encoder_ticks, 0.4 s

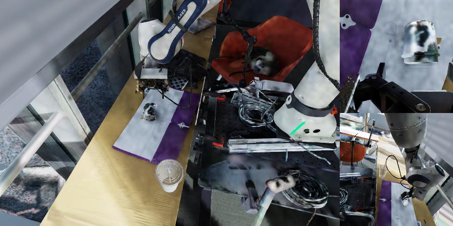R joints -30 44 24 -108 -8 143 73, 600 -22 107, -6 23 -97, 97 23 -1, 89. Camera 356 587 753, 17 -63 -76, -97 -26 0
1710,2549,2325,819,1961,3670,2875,89

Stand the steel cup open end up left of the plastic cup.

1585,2713,2413,1022,2077,3467,2697,89
